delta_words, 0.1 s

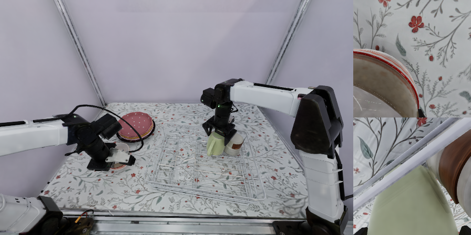R 178 471 411, 3 100 -5, 70 -5 -71, 86. L -271 496 294, 1 99 12, -6 12 -99, 4. Camera 579, -1 64 77, 100 1 0

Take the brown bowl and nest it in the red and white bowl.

R up 13 tipaway 2 tipleft 2 open 1 L left 1 down 3 away 2 tipaway 1 ccw 1 close 4
